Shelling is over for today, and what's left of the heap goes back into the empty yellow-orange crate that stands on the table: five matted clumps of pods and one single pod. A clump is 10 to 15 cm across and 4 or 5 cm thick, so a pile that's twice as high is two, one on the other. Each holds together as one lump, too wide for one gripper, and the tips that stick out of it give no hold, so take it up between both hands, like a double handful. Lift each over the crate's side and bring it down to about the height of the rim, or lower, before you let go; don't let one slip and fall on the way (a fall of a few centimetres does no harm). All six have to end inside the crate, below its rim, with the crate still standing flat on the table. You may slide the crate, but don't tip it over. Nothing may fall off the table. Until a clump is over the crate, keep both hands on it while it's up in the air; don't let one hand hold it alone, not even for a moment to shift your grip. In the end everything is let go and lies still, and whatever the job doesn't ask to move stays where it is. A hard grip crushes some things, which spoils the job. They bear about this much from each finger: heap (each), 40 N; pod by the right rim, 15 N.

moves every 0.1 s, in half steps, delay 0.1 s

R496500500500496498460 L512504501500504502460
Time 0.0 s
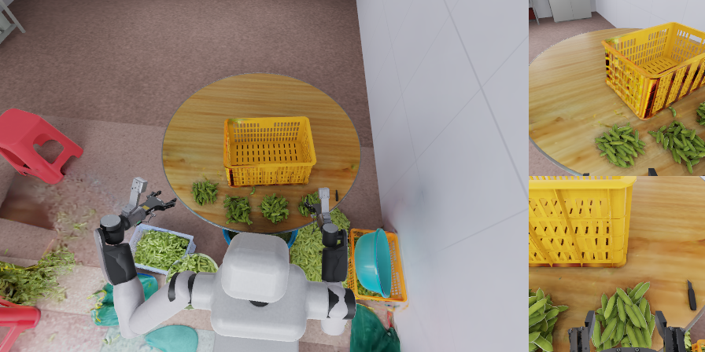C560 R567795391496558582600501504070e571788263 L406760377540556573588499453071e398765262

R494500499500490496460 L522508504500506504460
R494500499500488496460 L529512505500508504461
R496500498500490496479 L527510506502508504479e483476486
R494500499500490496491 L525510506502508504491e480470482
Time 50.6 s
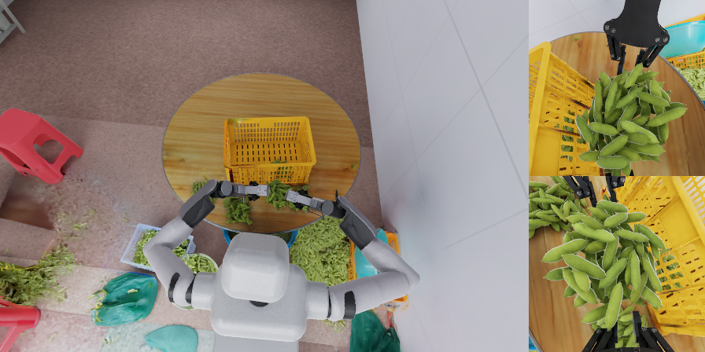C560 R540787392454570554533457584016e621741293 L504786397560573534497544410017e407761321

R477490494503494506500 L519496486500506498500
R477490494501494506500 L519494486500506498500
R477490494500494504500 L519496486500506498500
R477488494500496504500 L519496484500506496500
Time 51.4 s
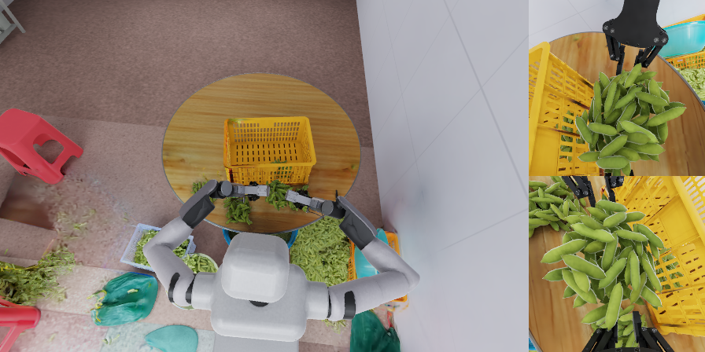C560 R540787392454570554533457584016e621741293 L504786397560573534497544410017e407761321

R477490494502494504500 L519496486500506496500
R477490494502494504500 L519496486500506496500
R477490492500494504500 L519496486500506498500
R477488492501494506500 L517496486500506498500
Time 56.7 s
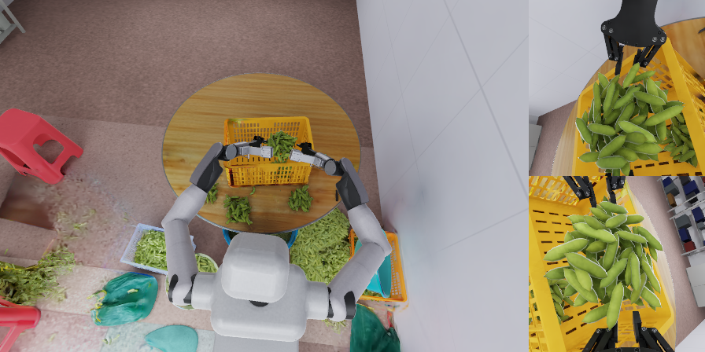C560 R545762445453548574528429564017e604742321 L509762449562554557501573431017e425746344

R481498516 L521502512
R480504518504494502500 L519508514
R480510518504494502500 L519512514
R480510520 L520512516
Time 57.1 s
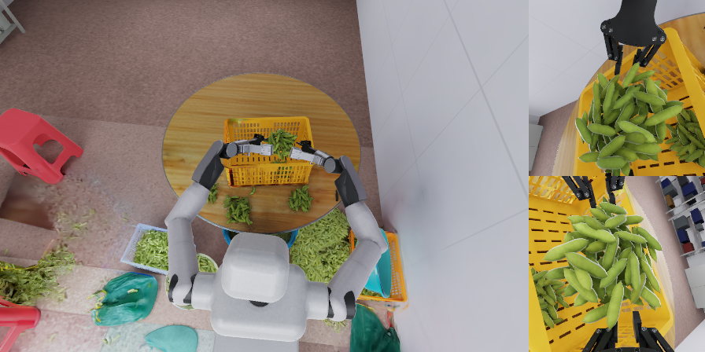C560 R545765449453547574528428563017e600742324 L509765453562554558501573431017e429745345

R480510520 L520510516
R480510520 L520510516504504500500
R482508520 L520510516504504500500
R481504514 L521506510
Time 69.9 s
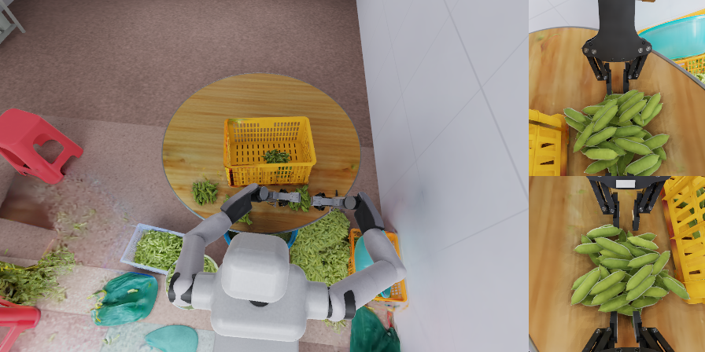C560 R570824403446575538509460591017e615747303 L541824406560575528492540409018e441767332

R484500499 L510500499
R482500500 L514498497
R478500498 L516498497
R476500498 L520496494
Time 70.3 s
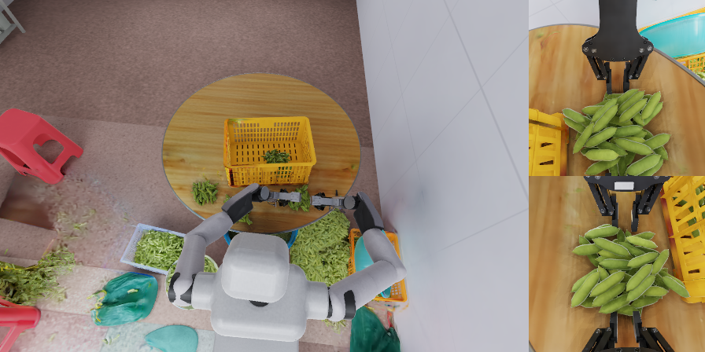C560 R570824404447575539510460591017e615747303 L541825406559576528492540409018e442767333

R474500496 L520496494
R474500496 L517494492
R473500494 L517492490
R473498494 L517492490
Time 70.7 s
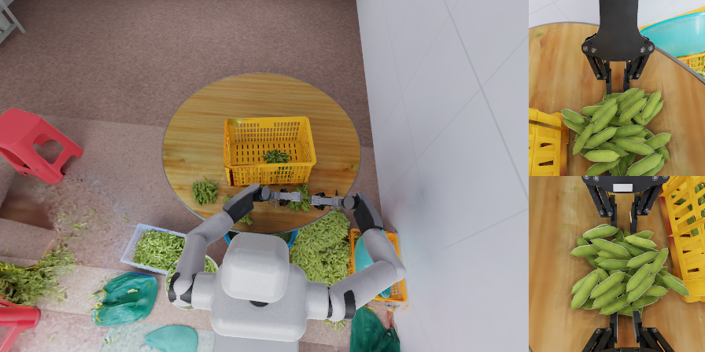C560 R570824404448575540510459591017e615747303 L542825406559576528493540409018e442767333

R473498494 L517492490
R473500494 L517492490
R473500494 L515492491
R473498494 L517492490
R473498494 L517492490
R473500494 L517492490
R473498494 L517492490
R473498494 L515492491
R473500494 L515492491
R473498494 L517492490
R473488492 L515480489
R473476490 L515470487
R473466488502494502500 L515460485
R473462488502494504500 L515456487
R473462490502494504500 L515454489
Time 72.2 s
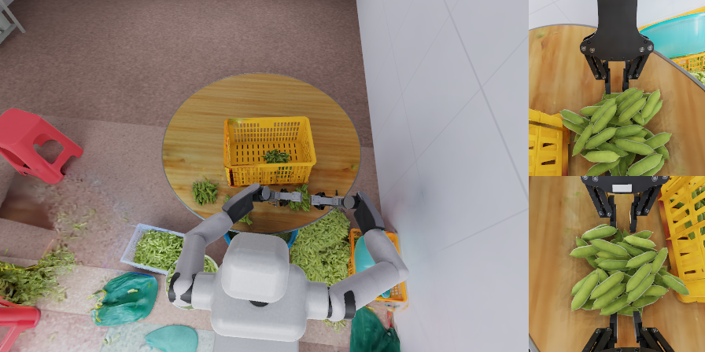C560 R569820403448576540510459591017e616745301 L541821405558576529492540409018e441767333

R475464490500496504500 L515454489
R475470490500496504500 L513460489
R473470490500494504500 L513460489504504496500
R473468490500494504500 L511458491
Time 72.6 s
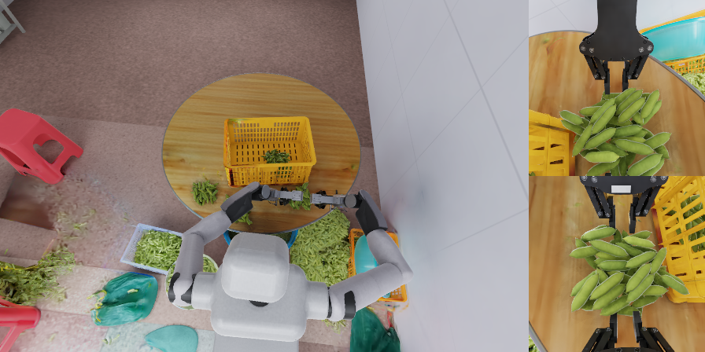C560 R569814402448576540510459591017e618743300 L541816404558576529493541409018e439766333

R471464493502494504500 L511454491
R471464493502496504500 L509454493
R471464493 L509454491
R471464491500494504500 L509454491
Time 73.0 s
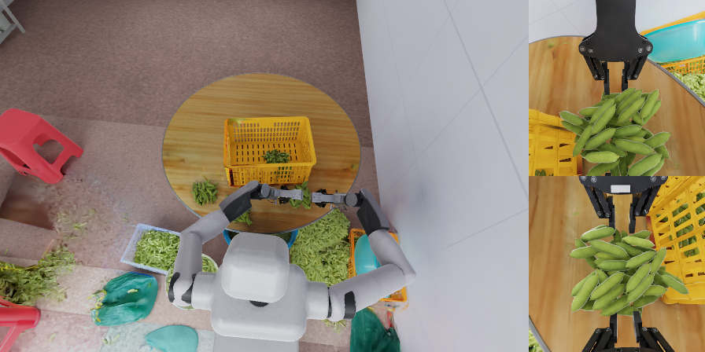C560 R568809401448575541510458590017e620741298 L540810403558576529492541409018e437765334

R473470492502494504500 L511460493
R473468492502494504500 L511460493
R471466491 L509458491
R469464491 L507454493504504496500
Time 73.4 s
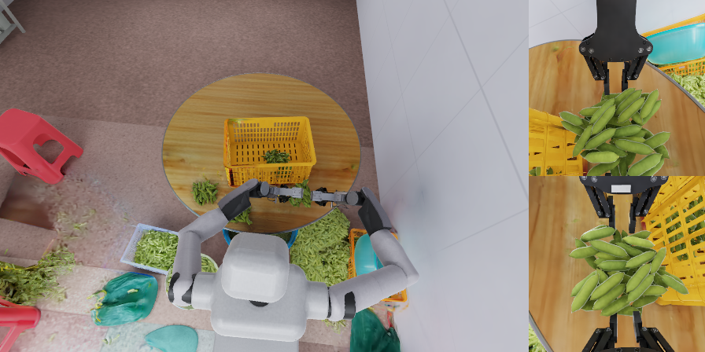C560 R567803401448575541510458590017e621739297 L539805403558576529492541409018e435764335

R469464491 L507454491504504496500
R471464491 L509456491
R471464491502496504500 L509454491
R471470491 L509462491
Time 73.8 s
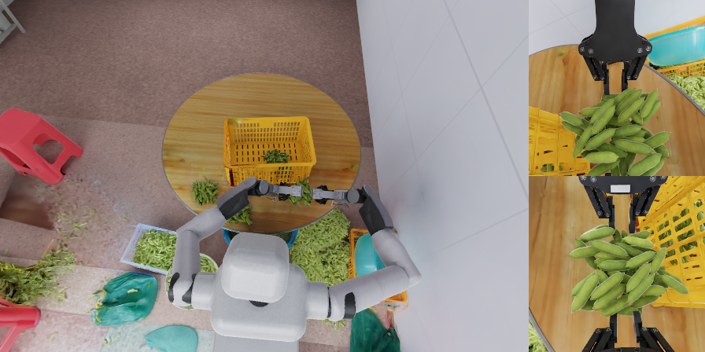C560 R566798401448575542510457590017e621737297 L539799403558575530492542410018e434762336

R471470491502494504500 L509462493
R471466491500494504500 L507458491
R469464491500494504500 L507454491
R469464491500494502500 L507456491
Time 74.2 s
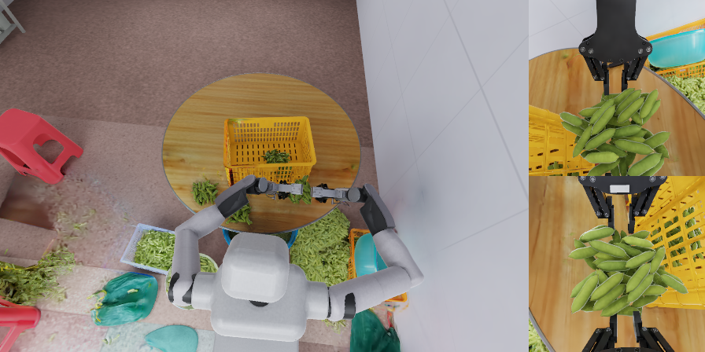C560 R565792401449575542511457589017e622736296 L538794402559575530492542410018e433760337

R471464489500494502500 L507456491
R469462489502494504500 L507454491504504496500
R471470489502494504500 L507462491
R473484488500494504500e498508500 L509476491
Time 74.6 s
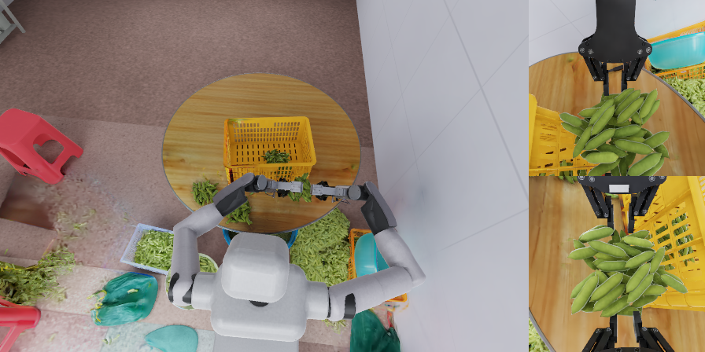C560 R565787400449574543511456589017e623735295 L537788402559574531492544410018e432759338

R473492490498494504500e496510502 L511484493
R473498490498494504500 L511486493
R473500490500494504500 L511486493
R475500490500494504500 L511488493
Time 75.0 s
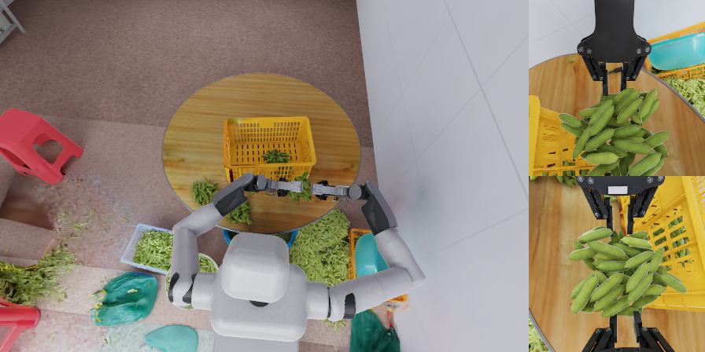C560 R565786400449574543511456589018e623735295 L537788402559574531492544410018e431758338

R475498490498492502500 L511488493
R475496488498492502500 L511488493
R473496492500494504500 L511488493
R473498492500494504500 L511488493
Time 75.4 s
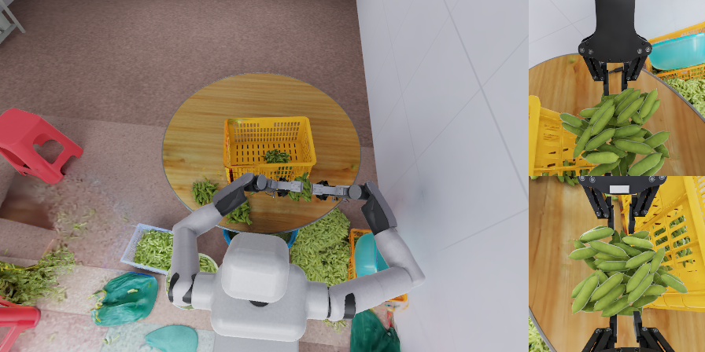C560 R565786400449574543511456589018e623735295 L537788402559574531492544410018e431758338

R475498490500494504500 L511488493
R475498490500494504500 L511488493
R475498490498494504500 L511488493
R475496488498494502500 L511488493
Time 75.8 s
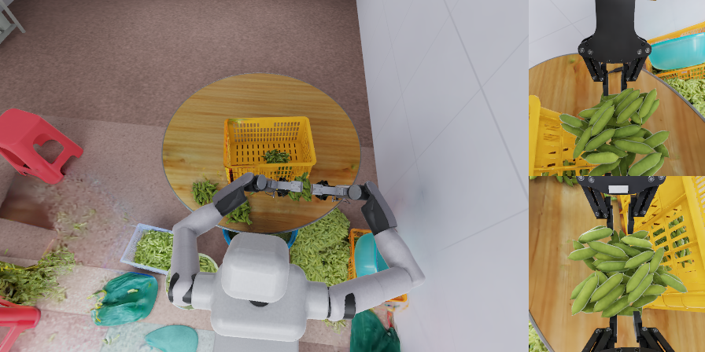C560 R565786400449574543511456589018e623735295 L537788402559574531492544410018e431758338

R475496490498494502500 L511488493
R475496490500494504500 L511488493
R475498490500494504500 L511488493
R475498490500494504500 L511488493
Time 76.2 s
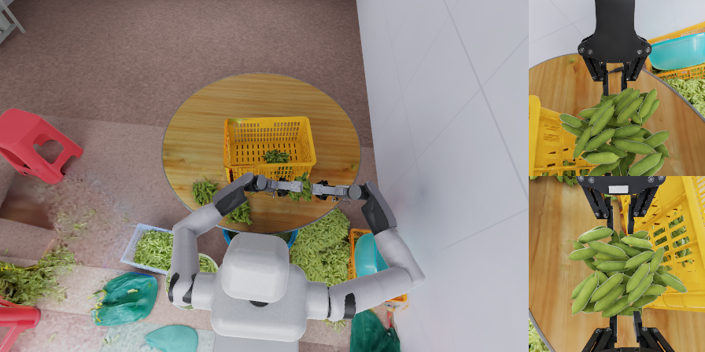C560 R565786400449574543511456589018e623735295 L537788402559574531492544410018e431758338

R475496490498494504500 L511488493
R475496490498494504500 L511488493
R475496490500494504500 L511488493
R475496490500494504500 L511488493
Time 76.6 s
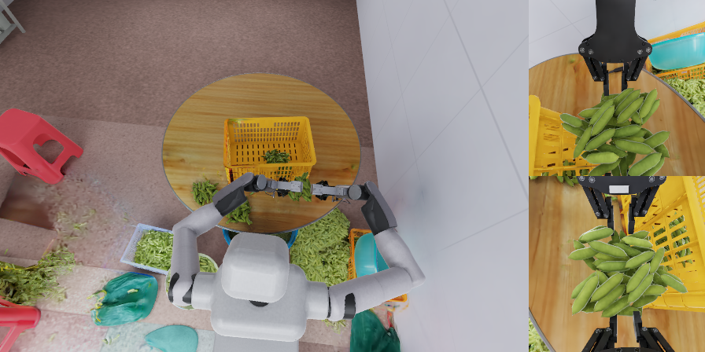C560 R564786400449574543511456589018e623735295 L537788402559574531492544410018e431758338

R475496490498494502500 L511488493
R475496490498494502500 L511488493
R475496490500494504500 L511488493
R475498490500494504500 L511488493
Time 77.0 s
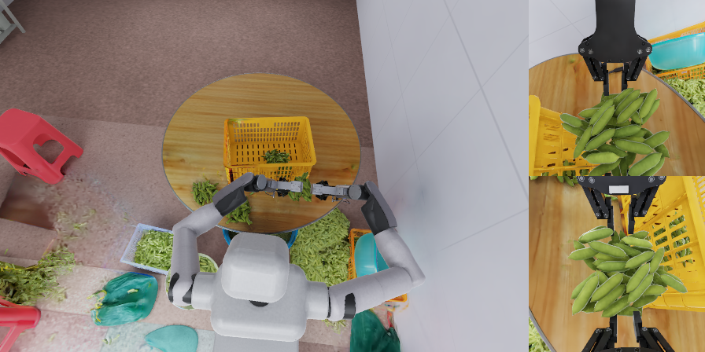C560 R564786400449574543511456589018e623735295 L537788402559574531492544410018e431758338

R475498490500494504500 L511488493
R475496490500494504500 L511488493
R475496490498494502500 L511488493
R475496490498494502500 L511488493
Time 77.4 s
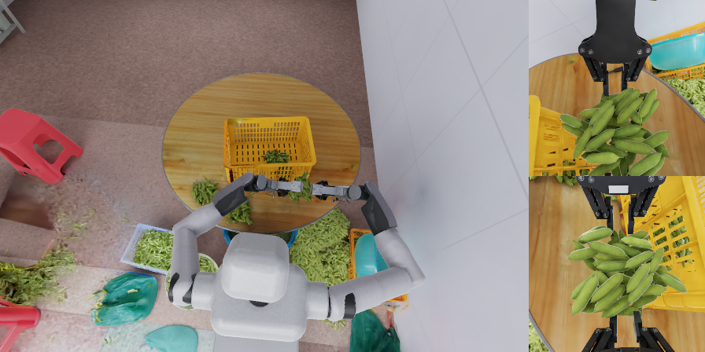C560 R565786400449574543511456589018e623735295 L537788402559574531492544410018e431758338

R475496490500494504500 L511488493
R475498490500494504500 L511488493
R475498490500492504500 L511488493
R475496490500492504500 L511488493
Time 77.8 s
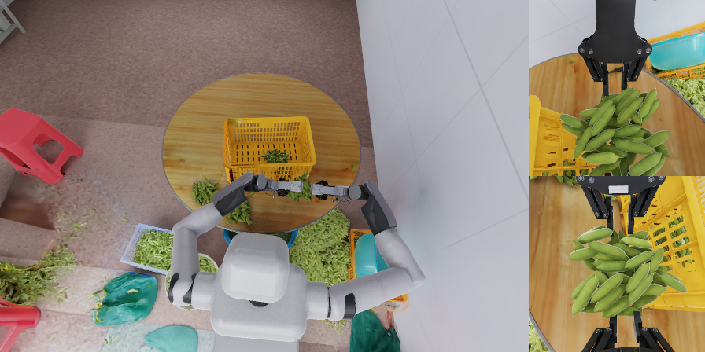C560 R564786400449574543511455589018e623735295 L537788402559574531492544410018e431758338

R475498490498494502500 L511488493
R475498490498494502500 L511488493
R475496490500494504500 L511488493
R475496490500494504500 L511488493
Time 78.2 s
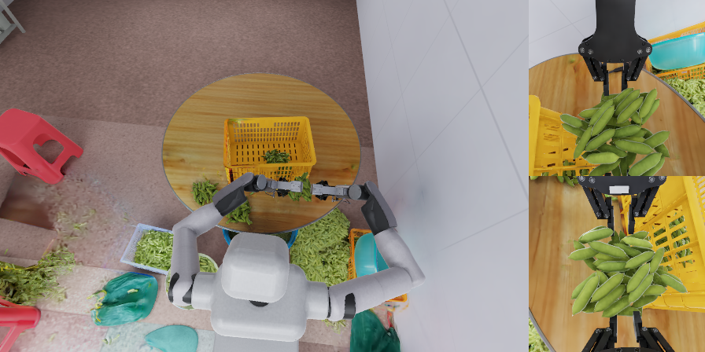C560 R564786400449574543511456589018e623735295 L537788402559574531492544410018e431758338

R475498490498494504500 L511488493
R475496490498494502500 L511488493
R471486493500494502500 L507476493
R467474495502494504500 L506464495
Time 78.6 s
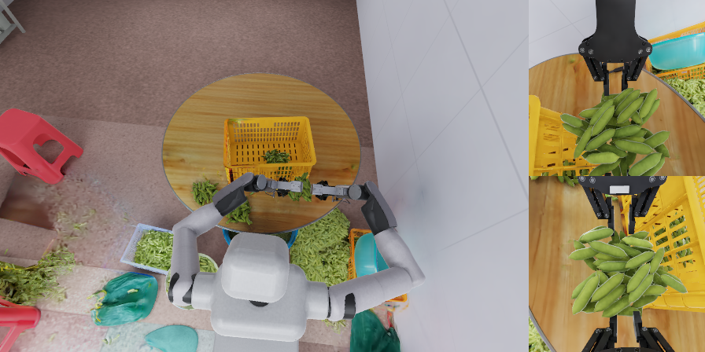C560 R564786400449575543511456589018e623735295 L537787402559574531492544410018e431758338

R465468495502494504500 L502458498504502498500
R465466493502494504500 L502458498
R465466493502494504500 L502458496
R465464493502494504500 L502458496502504496500
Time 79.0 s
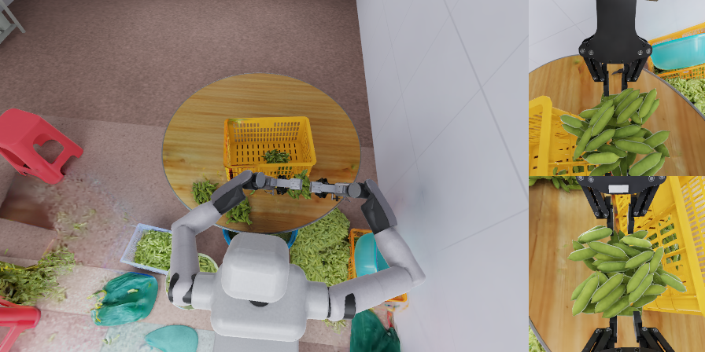C560 R563780401449574545511454588018e623734296 L535781403559574532493545411018e430756339

R465466493500494502500 L504458496504504496500
R467474493500492502500 L506466495
R466474497504492504500 L502468500
R462472500504492504500 L500466502504504498500
